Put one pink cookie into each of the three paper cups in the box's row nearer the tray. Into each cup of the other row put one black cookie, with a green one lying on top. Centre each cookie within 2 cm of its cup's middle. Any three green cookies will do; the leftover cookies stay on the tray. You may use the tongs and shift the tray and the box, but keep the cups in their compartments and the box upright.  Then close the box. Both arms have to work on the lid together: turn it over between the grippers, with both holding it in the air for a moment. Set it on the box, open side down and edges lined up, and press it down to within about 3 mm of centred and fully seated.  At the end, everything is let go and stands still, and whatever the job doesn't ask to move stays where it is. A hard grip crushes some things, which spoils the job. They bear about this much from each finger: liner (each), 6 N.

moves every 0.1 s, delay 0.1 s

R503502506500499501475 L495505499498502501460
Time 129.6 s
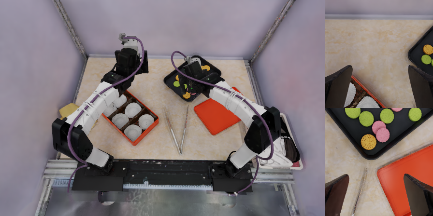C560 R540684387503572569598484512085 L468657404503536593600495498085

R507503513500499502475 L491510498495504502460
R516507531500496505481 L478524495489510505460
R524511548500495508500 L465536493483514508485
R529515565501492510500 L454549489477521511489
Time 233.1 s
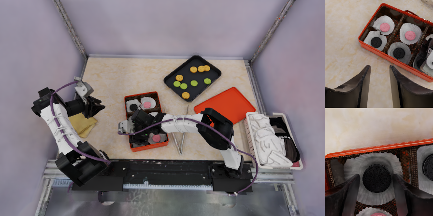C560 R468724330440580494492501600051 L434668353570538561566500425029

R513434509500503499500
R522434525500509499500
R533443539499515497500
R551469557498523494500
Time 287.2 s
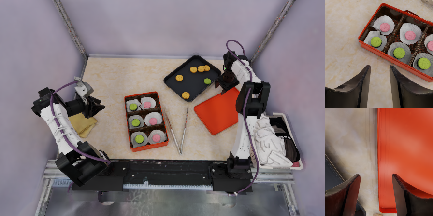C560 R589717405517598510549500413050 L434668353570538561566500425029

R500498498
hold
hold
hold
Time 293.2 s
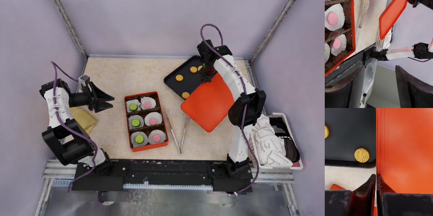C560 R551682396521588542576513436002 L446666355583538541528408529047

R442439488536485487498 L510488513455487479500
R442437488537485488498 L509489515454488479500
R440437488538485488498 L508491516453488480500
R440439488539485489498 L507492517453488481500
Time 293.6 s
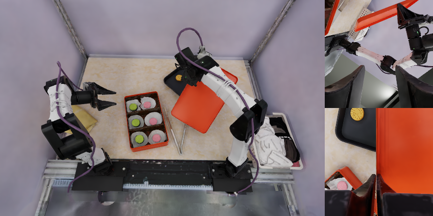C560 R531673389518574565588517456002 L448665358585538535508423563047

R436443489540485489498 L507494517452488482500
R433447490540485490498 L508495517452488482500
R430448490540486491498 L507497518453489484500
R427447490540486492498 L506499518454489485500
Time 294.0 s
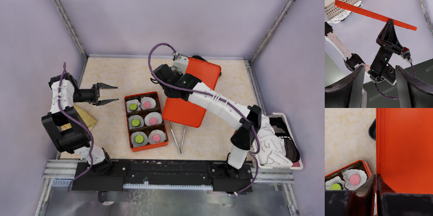C560 R505665381505548588598513488002 L451664363589537528488462592047

R425446490540486494498 L505498515462491488500
R423450489539486494498 L504498512469492490500
R425458489536487493498 L504497508477494493500
R427462487534487493498 L503497506482496494500
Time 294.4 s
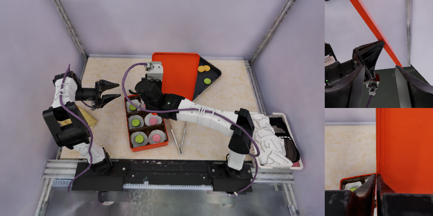C560 R482657376488518598599503512002 L452665367590537523478493597047

R441463487529489496498 L503497505487497495500
R455462488524491499498 L502497504490498496500
R471459492519493503498 L502496502493499497500
R479456494515494506498 L502496502494499497500
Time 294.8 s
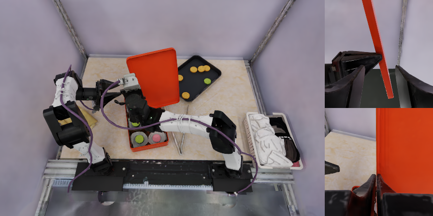C560 R466657373478500598597487522002 L452665368590537522475502597047

R483458495512495507498 L503496501496500498500
R484463493510495507498 L503496501496500498500
R484470492508495507498 L502496501497500498500
R485475492507495506498 L501497500
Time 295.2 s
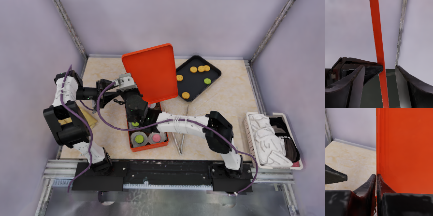C560 R464652373477494597597486522002 L452665369590537521475505597047

R487477493506495507498
R488476493505496507498
R490476493505496507498
R490476494504496507498
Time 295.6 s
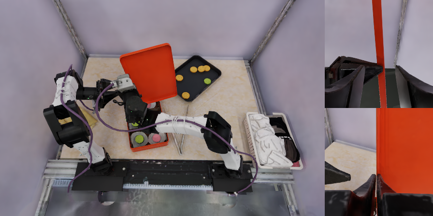C560 R463652373476493597596485523002 L452664369591536521475507596047

R490477493504496507498
R490478494504496507498
R491480494504496507498
R494486496503497505498
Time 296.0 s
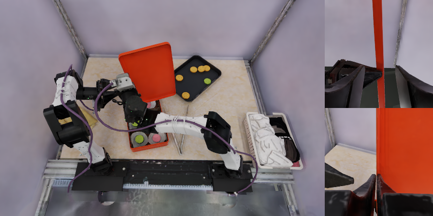C560 R461648372474489596596489524002 L452664369591536521475507596047

R497494498502498502498
hold
hold
R500503501
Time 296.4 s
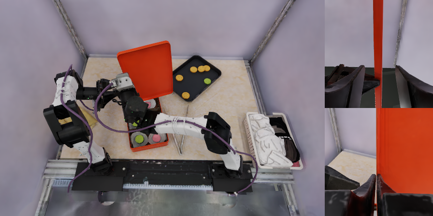C560 R460645371473487595596491526002 L452664369591536521475507596047

R501503501
R501503501
R501502501
R501502501
R501502501
R501502501
R501502501
R501502501
R501502501
R501502501
R501502501
R501502501
R501502501
R501502501 L505500501
R501502501 L509500502
R501502501 L518499504
R500502500 L524496505
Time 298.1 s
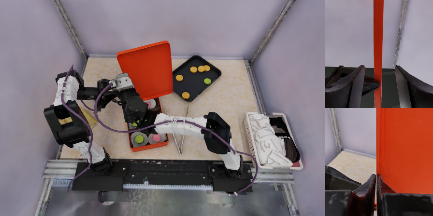C560 R460646371473487595596490526002 L455665369591536520476509597047

L523493506
L519493508
L514495510502497500500
L512497510
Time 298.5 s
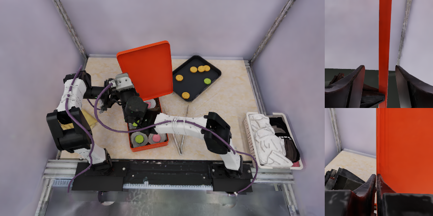C560 R460646371473487595596490526002 L462664369591536519476508597047

L509496509
L508495508
L508496507
L507497505
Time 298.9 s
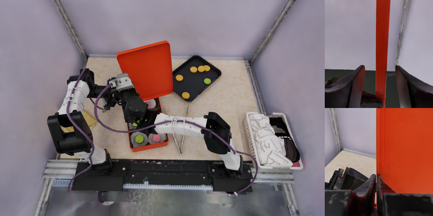C560 R460646371473487595596490526002 L465664371591536520475509596047

L506496504
L505496504
L504497503
L503497502
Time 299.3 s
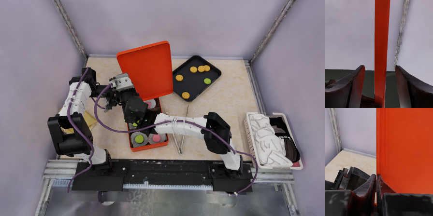C560 R460646371473487595596490526002 L467664371591536520475510596047

L501497502
L500498502
L500498502
L500498501
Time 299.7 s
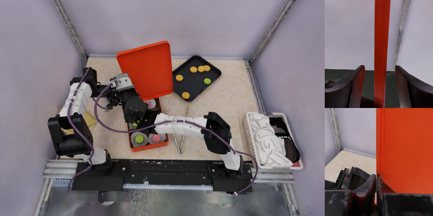C560 R460646371473487595596490526002 L467664372591536521474510596047

L501498501
hold
hold
hold
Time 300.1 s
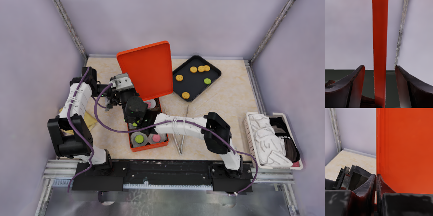C560 R460646371473487595596490526002 L467663372591535522474507596047

L499502500
L499502500
L499502500
L499502500
L499502500
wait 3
L500501500499501500460
L500501500499501500460
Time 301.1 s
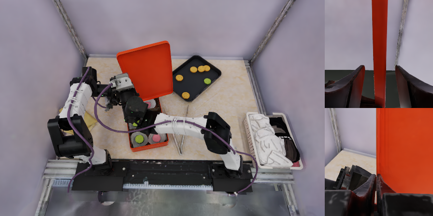C560 R460646371473487595596490526002 L467663372591536522474507596041

L500501500500501500464
L500499501500501499485
L500499501500500499485
L501499501500500499485
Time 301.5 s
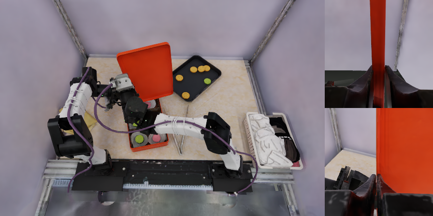C560 R460646371473487595596490526002 L467663372591536522474507596015

L501498501
L500498501
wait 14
R500499500500500501518
R500499500500500501518
R500499500500500501516
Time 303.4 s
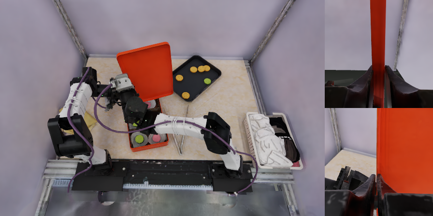C560 R460646371472487595596489527017 L467663372591536521474509596015

hold
R502501501
R502501501
R502501501
R502501499
R502501498
R505500490
R508500483
R521498475
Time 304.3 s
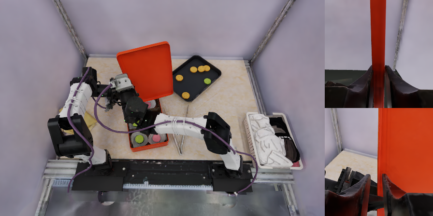C560 R460646371472486595596490526018 L467663372591536521474509596015

R532495467
R555482472
R571473482500501504500
R581473498501500503500
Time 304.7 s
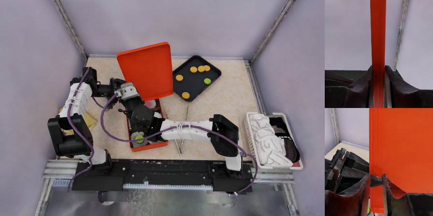C560 R471649363471489595595485528018 L467663372591536521474508596015

R582477509501499502500
R565493522501493494500
R546510528500487486500
R522530531498477476500
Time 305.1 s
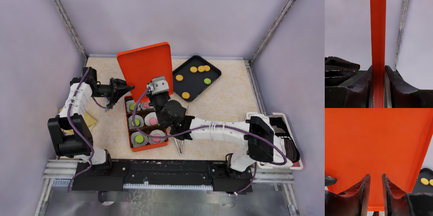C560 R496640369471486595595486527018 L467663372591536521474508596015

R507547530496471469500
R504559524492465467500
R506564516489462468500
R514565502485459472500
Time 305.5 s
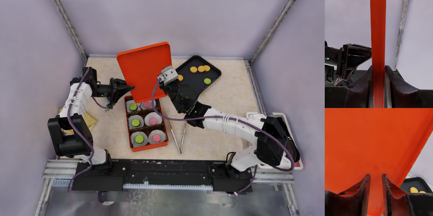C560 R502653382449501586580465548018 L467663372591536521474509596016

R521562491482459477500
R531563480478460482500 L500501499505501501490
R539566473475461486500 L500503499508502501490
R551561466472465491500 L497509500516502503490
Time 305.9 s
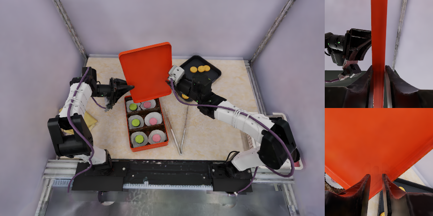C560 R508664380421521557548465580018 L467664373590536523473507596016

R557552460471468497500 L495515500522502504490
R546535451472469504500 L493521501529502506490
R529519439475468510500 L490521504537502508490
R514508442480473511500 L487519505543501509490
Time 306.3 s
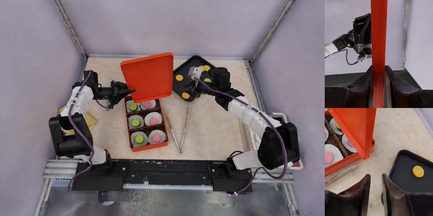C560 R526676379414534538534483593018 L467669371591535524477492597016

R509504451484479509500 L485518505546501510490
R504504462489485507500 L486517503546501511490
R502504470491489505500 L486515502547501513490
R501503477494492503500 L487515500547500514490
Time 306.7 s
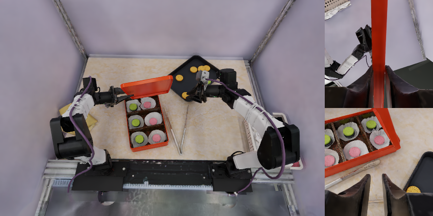C560 R529677369406530519518496598018 L464677371589530534481458589016

R501504481495494502500 L487515499547500514490
R501504484495496501500 L488515498547499515490
R501503486496497501500 L488513498547499516490
R501503487496497501500 L488512496547498517490
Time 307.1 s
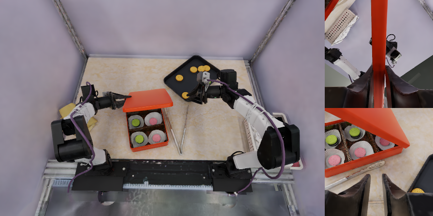C560 R529677367405529515515498599018 L462684368587525542488427567016

R501503489497498501500 L489510495547498518490
R501502492497498500500 L489512495546498518490
R501502495 L490514495544497518490
L490521497538497516490
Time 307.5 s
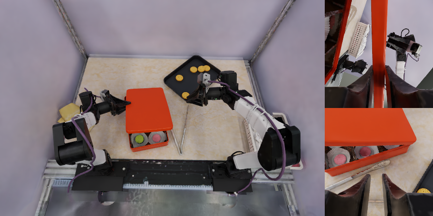C560 R530678364405529511512502599018 L460690363585517549501405530015

L491529500531496514490
R500499502 L491530505522495510490
R499498503 L492527507516495508490
R499498503 L492516509513494506490
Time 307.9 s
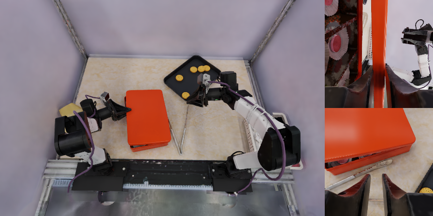C560 R530678363405529511512502599018 L460699361585513551508401513015

R499498503 L492508510511494506490
R499498503 L493503509508494504490
R499498502 L493502509505494503490
R499498503 L493502508503494503490
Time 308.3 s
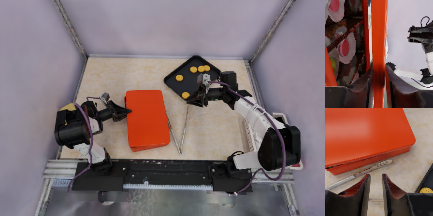C560 R530678363405529511512502599018 L460702361585511551511401504015

R499498502 L493503507501493502490
R499498502 L493502507501493502490
R499499502 L493502507500493502490
R500499502 L494502507500493501490
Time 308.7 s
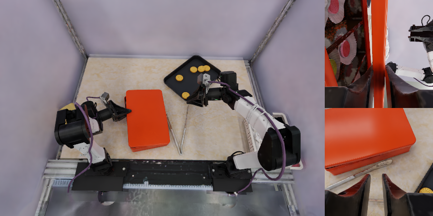C560 R530678364405529511512502599018 L459702361585511552511401502015

R500499502 L495502507499494501490
R500500502 L497502506499495501490
L498501505499497501490
L499501503
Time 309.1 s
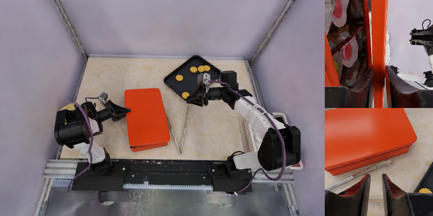C560 R530677364405529511512502599018 L458702363582512556513401502015

hold
hold
hold
hold
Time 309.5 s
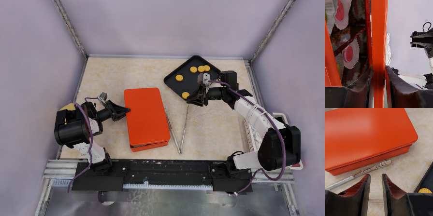C560 R530677364405529511512501599018 L458702363581512557513401503015

hold
hold
hold
hold
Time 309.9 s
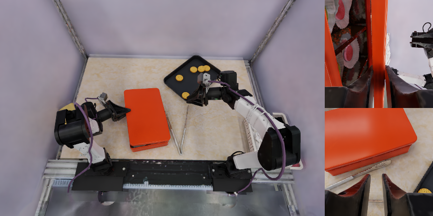C560 R530677364405529511512501599018 L458703363581513557512401504015

L500498500
L500498500
L500499500
L499499500
L499502500
L498505499
L499509499
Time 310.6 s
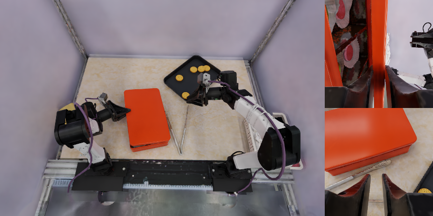C560 R530677364405529511512501599018 L458703363581513557513401504015

L499512499
L500511499
L499510498
L498509498
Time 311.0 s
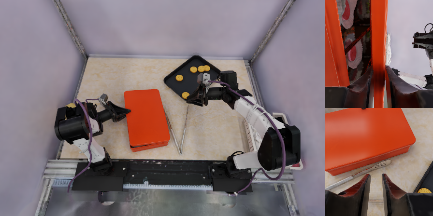C560 R530677364405529511512501599018 L458706363581513557512401505015

L497508497
L495508497
L496506497
L496505498
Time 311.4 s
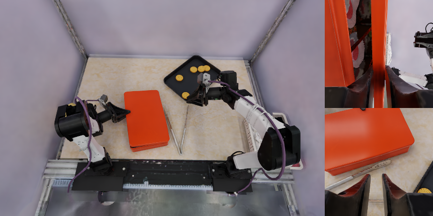C560 R530677364405529511512501599018 L457707363582513556512401505015

L498505499
L498504499
L499504499
L499504499
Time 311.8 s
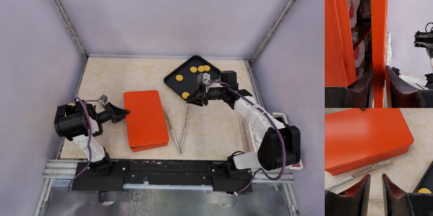C560 R530677364405529511512501599018 L456708363582513556512401505015

L499503499
L500501499503500501490
L500500499503500501490
hold
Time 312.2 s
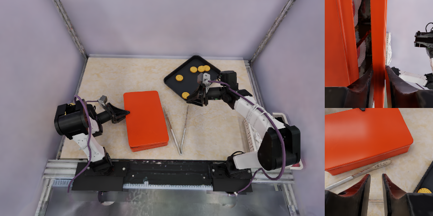C560 R530677364405529511512501599018 L456708363582512556511401504015

hold
hold
hold
hold
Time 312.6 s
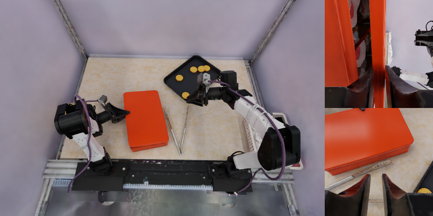C560 R530677364405529511512501599018 L456708362582511556512401503015

hold
hold
hold
hold
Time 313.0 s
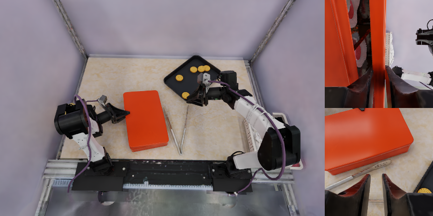C560 R530677364405529511512501599018 L456708362582511556513401501015

L500501501497499499490
R500500500500500500490 L500501501497499499514
R500500500500500500490 L500501501497500499505
R500500500500500500492 L500501501497500499500
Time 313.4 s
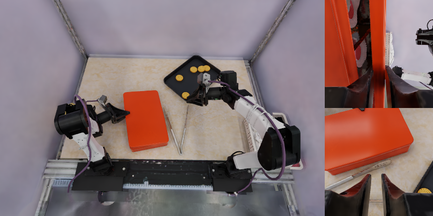C560 R530677364405529511512501599009 L456708362582511557513401501024

L500501501497500499495
hold
hold
L500498501
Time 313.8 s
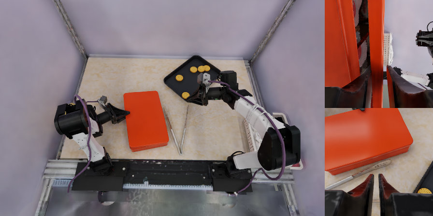C560 R530677364405529511512501599008 L456709362582512557512401504020

L500498501
L499497501
L496498500
L494498499
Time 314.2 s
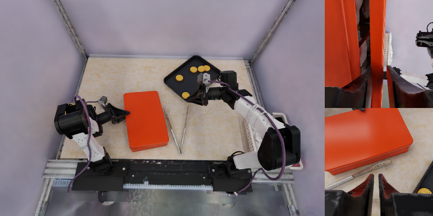C560 R530677364405529511512501599008 L456709362582513556512401505020

R493503499499501497500 L490499496
R487507498499502494500 L488499494
R468515496496505486500 L487499492
R451522494495507479500 L488499490501503499500
